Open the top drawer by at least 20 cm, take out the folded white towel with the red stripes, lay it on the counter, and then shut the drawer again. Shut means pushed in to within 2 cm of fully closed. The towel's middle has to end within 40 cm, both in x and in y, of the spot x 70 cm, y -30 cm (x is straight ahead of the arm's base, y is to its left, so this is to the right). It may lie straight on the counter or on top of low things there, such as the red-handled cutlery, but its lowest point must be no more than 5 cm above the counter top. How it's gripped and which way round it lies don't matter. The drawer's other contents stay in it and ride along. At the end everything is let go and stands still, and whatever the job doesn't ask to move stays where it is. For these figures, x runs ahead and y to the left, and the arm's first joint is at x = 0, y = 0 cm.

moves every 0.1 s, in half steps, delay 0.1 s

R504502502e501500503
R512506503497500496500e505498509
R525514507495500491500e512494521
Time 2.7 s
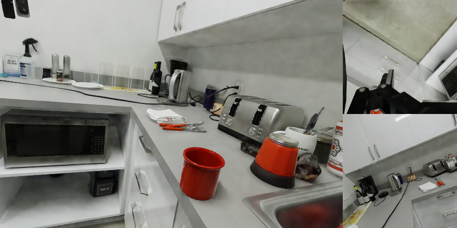C515 R404490366507600507419501558088e381417243

R544524514492500485500e519490535
R562534522488502479500e526488552
R575544533485502475500e536486570
R585552540484500473500e542486586
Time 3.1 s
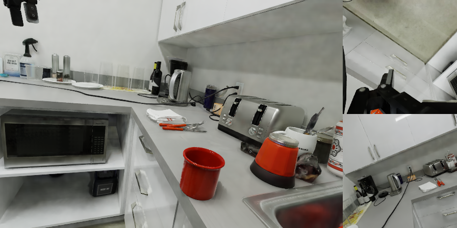C515 R410494367514599503419510558088e382417247

R594558548482500467500e548490600
R600566555481498465500e552494610
R606572562481494460500e554500620
R608578570480492458500e552508630
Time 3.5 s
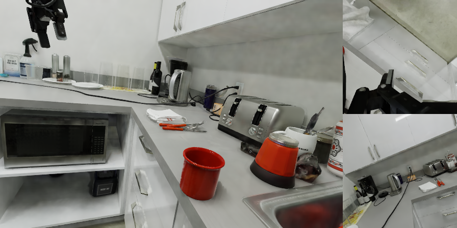C515 R427504372534594492422532554088e389415261

R610584576482488454500e551516636
R610590582483486452500e549526642
R607596587483482452500e547538645
R601602591483478452500e542548647
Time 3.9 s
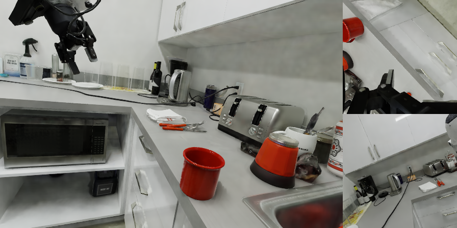C515 R442515380553583487428553545088e395417277

R594608597484474453500e538560646
R586612600484468453500e533570643
R574616601486466454500e527578636
R562620599487462457500e521586629
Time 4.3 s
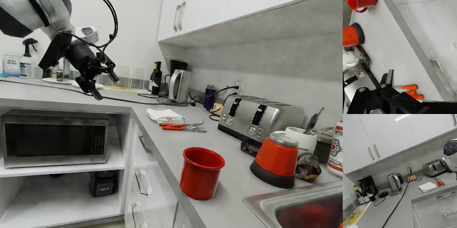C515 R457532391574566489438573529088e401425296

R549622598490460460500e517590620
R538624593490458464500e510594611
R527624588491456467500e506596600
R517622581491456472500e502596589
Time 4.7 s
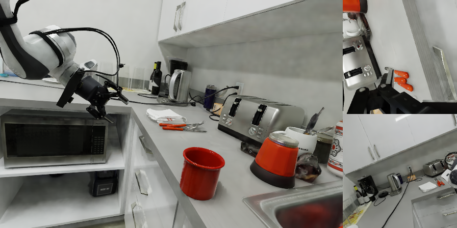C515 R464550403587550502450586511088e404437313

R507618574492458474500e500592580
R501610564494460480500e497588567
R495602557495462482500e495580557
R493588548495466487500e493570548
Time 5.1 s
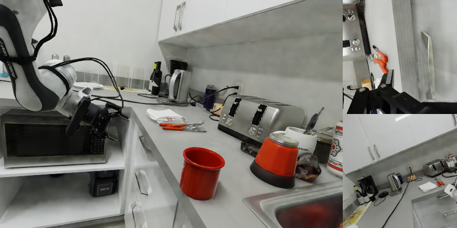C515 R466569412590539518461592497088e405450325

R490574540496472489500e492560536
R491556533497478492500e492546527
R492534527501484494500e492532518
R495516520502490496500e493518510
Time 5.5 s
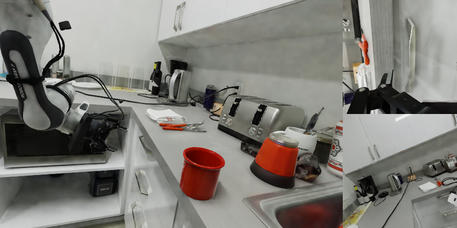C515 R465581416589536529466593488088e405458330

R498504514503492499500
R499496513503494499500
R499496511
R498496508
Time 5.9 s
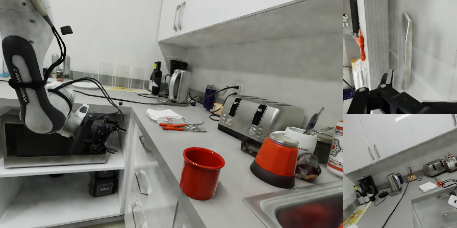C515 R464582417589535531468594487088e405460331

R497498507
R497498505
hold
hold
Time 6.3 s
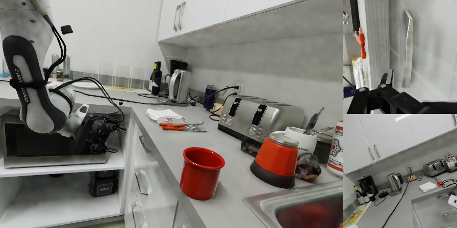C515 R464582418588535532468594488088e405460331

hold
hold
hold
R512502503500500500460
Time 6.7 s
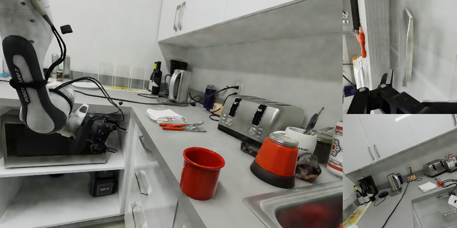C515 R464582418588534533468594488088e404460331

R523504507500500500460
R543508516500502500460
R557512524500502500460
R568518529500502500470
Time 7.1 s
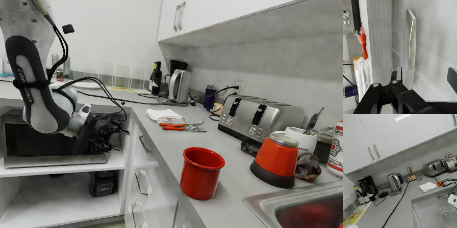C515 R467582419588534533468594488062e405461332

R573524532497500501480
R574526530497500501490
R572526531
R562524529496500500464
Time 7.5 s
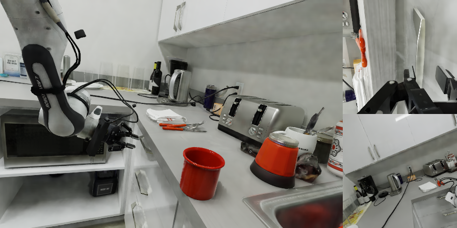C515 R477583423588533533468594490037e409465333

R552522526496500500464
R533518520496500500465
R520514514496500500475
R511510510496500500485
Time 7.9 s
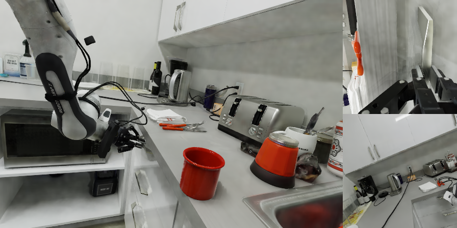C515 R484585425588534533468594490015e412469334

R506506505496500500486e509508500
R499506502496500500486
R494506499496500500486
R471506491
R449506483
R420506472
R394506462
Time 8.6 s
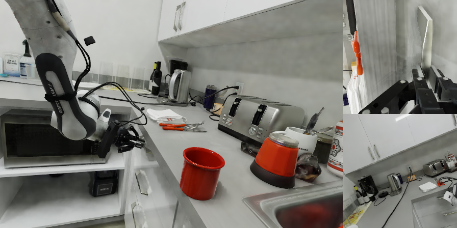C515 R483585425588533533468594490015e411469334

R379506457
R368506452
R364506450496502505490
R364506450496500505490
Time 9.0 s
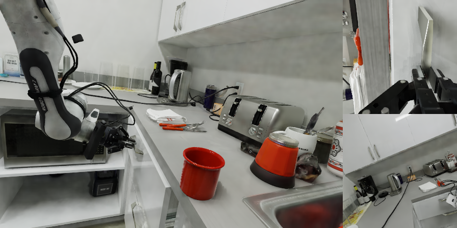C515 R472585421589532534470595490015e406466333

R366506451496500505490
R368506452496500505490
R370506453496502505490
R372508453496502505490
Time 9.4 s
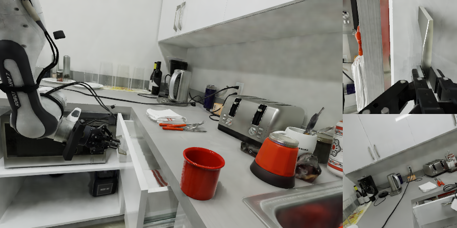C515 R457585416589531534470595490015e400462333

R372508453495500506490
R373508452495500506490
R373508452495500506490
R373508452495500506490
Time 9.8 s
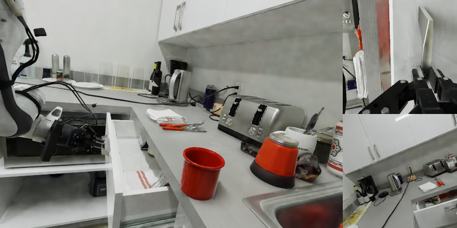C515 R443585411589531533470595490015e394460332

R376508453495500506490
R402508463495500506490
R410508465495500506490
R420508469495500506490
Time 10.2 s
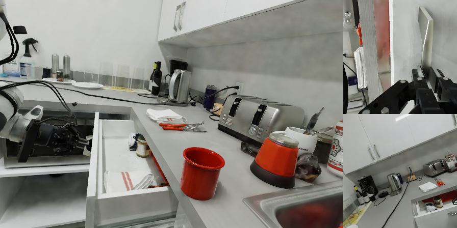C515 R430585406589531534470595490015e389458331

R425508472495502506490
R429508472496502505490
R435508474496502505490
R444508478496502505490
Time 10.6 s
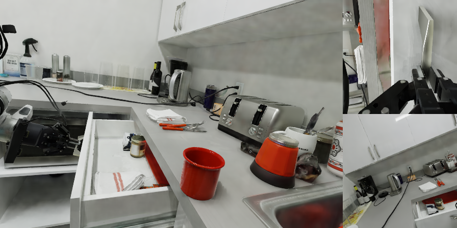C515 R423585403589531534470595489015e386458331

R450508479495502506490
R454508481495502506490
R454508481495502506490
R454508481495502506490
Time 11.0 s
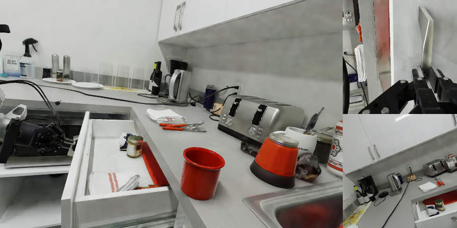C515 R420585402589531534470595489015e385457330

R450508479495502506490
R452508480495502506490
R456508482495502506490
R461508484495502506490
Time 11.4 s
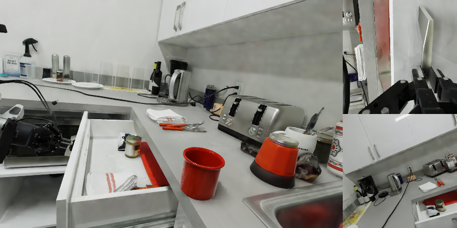C515 R417585401589531534470595489015e384457330

R465508486495502506490
R469508486495502506490
R469508486495502506490
R469508486495502506490
R469508486495502506490
R469508486495502506490
R454498481495502506530
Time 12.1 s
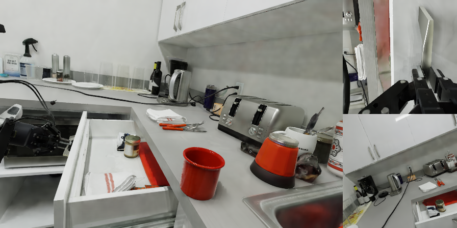C515 R417585401589531534470595489015e383457330

R438488473495504506530
R431458468494518513530
R443424462492532516521
R473400468490544517512
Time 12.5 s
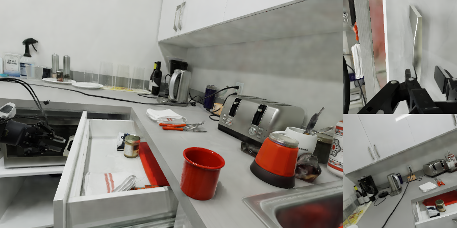C515 R410585399588535531466594490038e383456329

R497388474488548521500
R517398477487552523500
R531412477486552525500
R541432477488552525500
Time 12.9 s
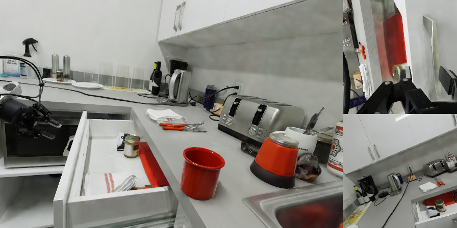C515 R408570398589544511455590499045e384448324

R545448479488552525500
R550462482490552526500
R555472486492552527500
R561482488494552528500
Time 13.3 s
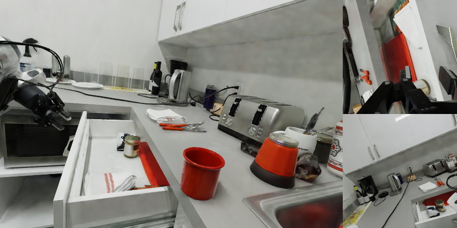C515 R417563398583554489447584511045e391445322

R566490491494552528500
R569498495495552529500
R569504499497550530500
R568508501497550530494
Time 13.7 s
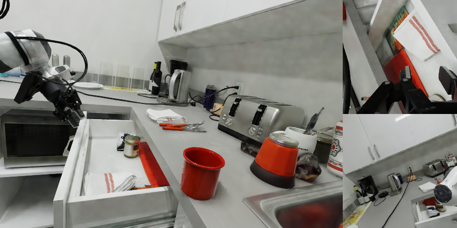C515 R429560398571564471442577528045e398445322

R567510503500550529495
R565512504502552529495
R564512505504550529500
R558520507504550529500
